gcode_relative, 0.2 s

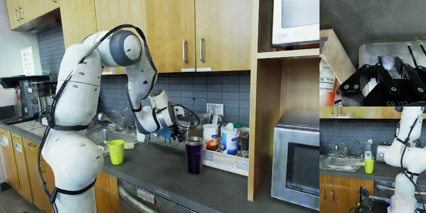R 649 93 106, 57 7 -82, 3 99 11, 34. Camera -253 -549 488, 75 63 -17, 64 -77 -5

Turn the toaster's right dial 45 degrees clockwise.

G91 G1 X0.2 Y-0.5 Z0.0 A0.0 B0.0 C0.0 S0.1
